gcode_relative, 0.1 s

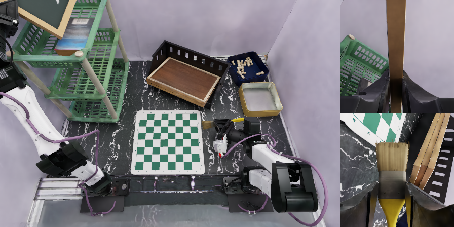R 259 -191 74, 46 79 -41, 38 24 89, 37. L 373 462 611, 93 12 34, -15 -74 65, 14. Camera -183 15 948, 50 1 -86, -1 -100 -2

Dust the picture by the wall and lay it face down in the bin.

T1 G91 G1 X0.0 Y0.0 Z0.0 A0.0 B0.0 C0.0 S0.0
T2 G91 G1 X-2.8 Y-6.9 Z5.0 A-1.6 B1.0 C-1.3 S0.0
